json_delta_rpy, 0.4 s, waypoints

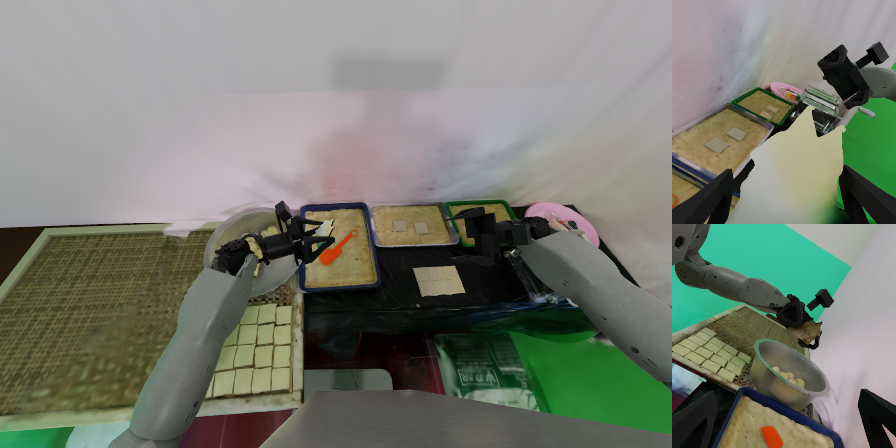R 424 -227 327, -17 98 9, 86 11 50, 89. L 455 75 305, 33 -94 -3, -88 -32 35, 66. Base. Head 0 56. Camera 160 59 785, 56 -2 -83, -1 -100 2

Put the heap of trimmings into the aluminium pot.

{"right": {"position": {"x": 0.7, "y": -2.5, "z": 1.5}, "rotation": {"roll": -0.5, "pitch": -0.8, "yaw": 0.2}, "grip": 1.00}, "left": {"position": {"x": 12.9, "y": 55.7, "z": -16.6}, "rotation": {"roll": 14.1, "pitch": 0.2, "yaw": -2.8}, "grip": 0.70}, "head": {"pan": 0.0, "tilt": 0.1}}
